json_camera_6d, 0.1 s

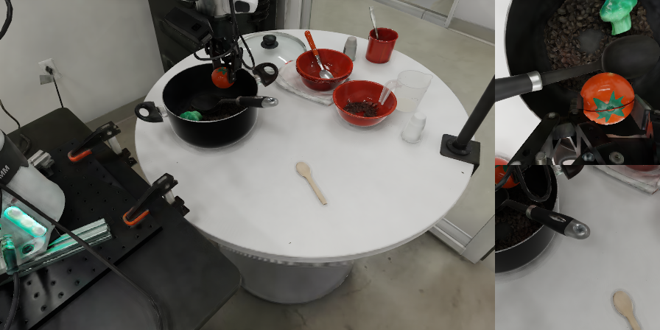R -57 -228 850, 4 67 75, -63 -56 53, 55. Camera 617, -4 -66 -75
{"arm": {"position": [-0.057, -0.228, 0.850], "rotation": [-0.773, 0.494, -0.398, -0.633, -0.560, 0.535], "gripper": 0.055}}

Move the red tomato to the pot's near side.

{"arm": {"position": [-0.098, -0.183, 0.807], "rotation": [-0.627, 0.606, -0.490, -0.778, -0.448, 0.440], "gripper": 0.015}}
